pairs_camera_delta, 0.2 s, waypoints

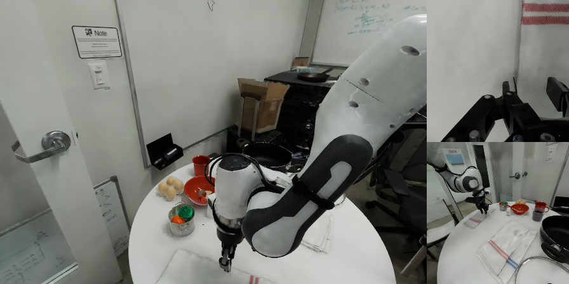R 44 341 593, 0 89 46, -32 44 -84, 42. Camera 627, 1 -89 -46

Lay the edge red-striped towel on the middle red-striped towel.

position x=-10 y=+19 z=+14 rotation rx=-0.2 ry=-0.2 rz=+0.9 grip=-1
